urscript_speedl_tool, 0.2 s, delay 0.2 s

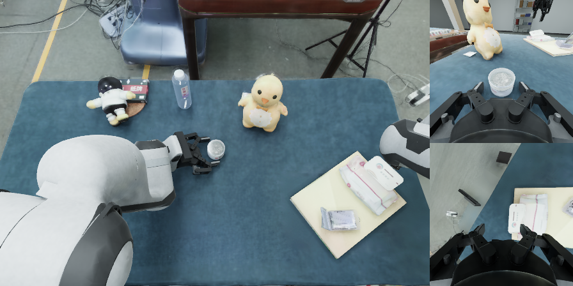R 569 720 267, 23 97 2, -80 20 -57, 85. L -6 833 327, 82 47 32, 37 0 -93, 85. Camera 851, 0 92 39, 100 0 0

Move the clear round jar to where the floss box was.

speedl(in_tool([0.000, 0.002, 0.003, 0.00, 0.00, 0.00]), a=5) # right
rq_move(0) # right
speedl(in_tool([0.003, 0.002, 0.000, 0.00, 0.00, 0.00]), a=5) # left
rq_move(0) # left
